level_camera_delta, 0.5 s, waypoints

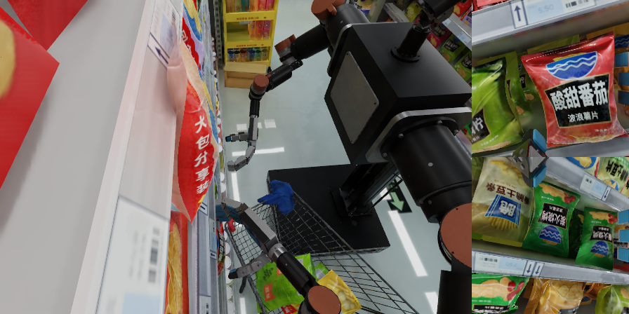R -37 963 727, -100 9 1, 4 33 94, 139, tips -101 -35 149, -161 -197 129, -134 -218 126, -104 -235 124. L -36 733 172, -83 20 -52, -55 -19 81, 139, tips -104 37 147, -154 201 130, -125 218 128, -91 229 130. Camera 583, 0 83 57, 100 0 0

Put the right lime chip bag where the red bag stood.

R500500500500500500501t500499500m500500500r500500500 L518499506503507503503t500501500i500500500m500501500r500501500
